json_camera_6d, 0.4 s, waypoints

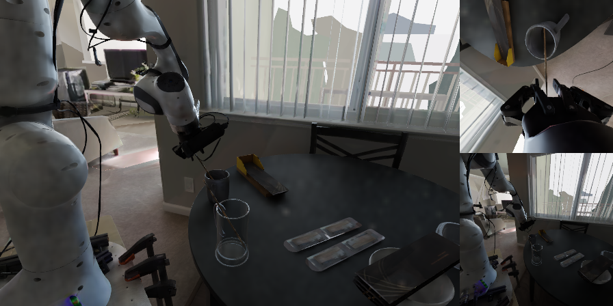R -121 4 962, 9 54 84, -78 56 -28, 42. Camera 562, 1 -92 -39
{"arm": {"position": [-0.121, 0.004, 0.962], "rotation": [0.620, 0.625, -0.474, -0.779, 0.562, -0.276], "gripper": 0.042}}

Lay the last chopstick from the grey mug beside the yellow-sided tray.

{"arm": {"position": [-0.122, 0.006, 0.960], "rotation": [0.619, 0.625, -0.475, -0.780, 0.560, -0.278], "gripper": 0.042}}
